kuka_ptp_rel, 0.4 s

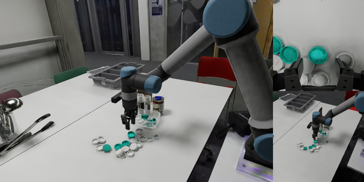R joints -177 -63 106 -135 -88 -6, 578 169 83, 2 4 -100, 14 -99 -3, 49. Camera 69 754 617, 56 -72 -41, -80 -59 -6

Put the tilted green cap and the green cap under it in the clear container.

PTP_REL {A1 0.64, A2 0.54, A3 -1.13, A4 1.21, A5 -1.15, A6 2.23}
GRIP(48.9)
